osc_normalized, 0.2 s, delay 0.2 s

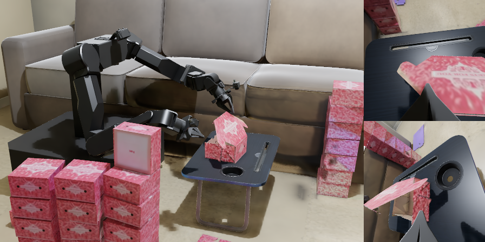R 535 -192 400, 72 48 -49, -1 -71 -71, 0. L 593 74 427, 61 -7 -79, -10 -99 1, 0. Camera 992 -1665 1029, -32 88 -34, 94 34 0

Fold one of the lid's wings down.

[0.000, 0.000, 0.000, 0.000, 0.000, 0.000, 1.00, 0.005, -0.001, 0.002, 0.000, 0.000, 0.000, 1.00]
